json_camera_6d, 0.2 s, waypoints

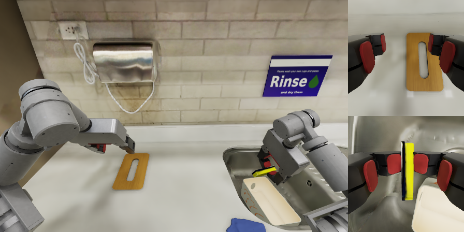R 486 286 861, 15 62 77, 26 72 -64, 2. L -248 142 719, 0 41 91, 100 5 -2, 106. Base. Camera 556, -1 -90 -44
{"right": {"position": [0.486, 0.286, 0.861], "rotation": [0.953, -0.298, 0.050, 0.260, 0.724, -0.639], "gripper": 0.002}, "left": {"position": [-0.248, 0.142, 0.719], "rotation": [0.053, -0.912, 0.407, 0.999, 0.047, -0.025], "gripper": 0.106}, "base": [0.000, 0.000, 0.000]}

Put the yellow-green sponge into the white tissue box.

{"right": {"position": [0.481, 0.275, 0.855], "rotation": [0.947, -0.315, 0.063, 0.284, 0.727, -0.625], "gripper": 0.000}, "left": {"position": [-0.248, 0.142, 0.719], "rotation": [0.053, -0.912, 0.407, 0.999, 0.047, -0.025], "gripper": 0.106}, "base": [0.000, 0.000, 0.000]}
